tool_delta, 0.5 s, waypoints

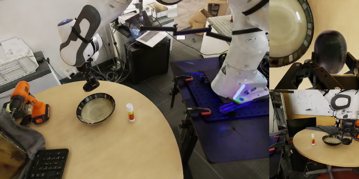R -293 546 616, 0 100 1, -63 -1 78, 61. Camera 641, -7 70 71, 100 9 0

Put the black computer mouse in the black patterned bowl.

R554369541500501531460
